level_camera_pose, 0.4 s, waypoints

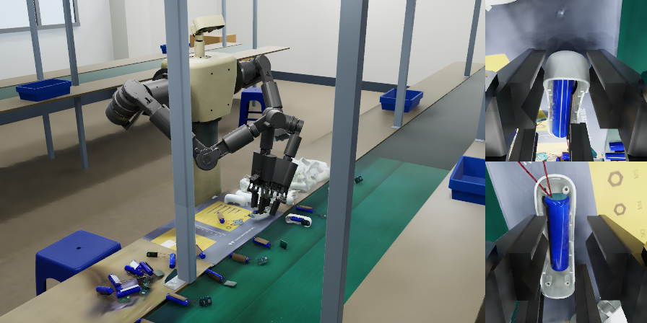R 58 796 1700, -12 99 -11, -68 0 73, 26. L 100 829 1729, -35 87 -36, 72 0 -70, 28. Camera 854, 0 34 94, 100 0 0
R514699675488599489432500573026 L525707682465587464572500430028

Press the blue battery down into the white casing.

R513699676488599489432499573026 L525707682465587464572500430020
